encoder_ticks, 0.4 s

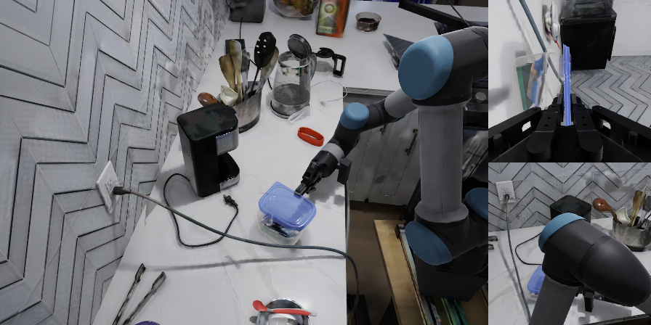R joints -237 -64 120 -66 -27 -261, 467 -70 105, 50 86 -9, 4 7 100, 9. Camera 500 686 976, 12 -69 -71, -99 -17 -1
-649,1321,3412,1293,1737,-918,9

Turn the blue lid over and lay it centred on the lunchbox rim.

-639,1349,3417,1276,1751,-932,46
